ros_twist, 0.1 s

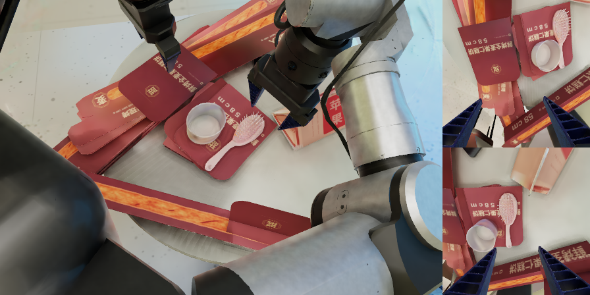R 409 -118 165, -4 18 -98, -12 -98 -18, 65. L 369 109 231, 6 -1 -100, -34 -94 -1, 95. Camera 70 -250 765, 35 25 -90, 57 -82 0

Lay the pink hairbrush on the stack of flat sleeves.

finished: true
